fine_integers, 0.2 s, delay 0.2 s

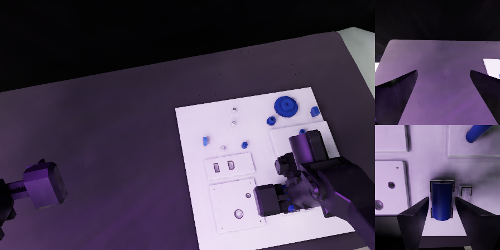R 244 -256 36, 12 -1 -99, -5 -100 0, 42. L 352 245 267, 74 -2 -68, 0 -100 3, 86. Camera 157 -4 754, 40 -8 -91, -21 -98 -1
24361,-25634,3624,31328,-778,1858,4243,35250,24525,26708,28521,113,12519,8600

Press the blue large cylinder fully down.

24364,-25634,4060,31383,-748,1887,4282,35256,24526,26735,28517,113,12529,8600
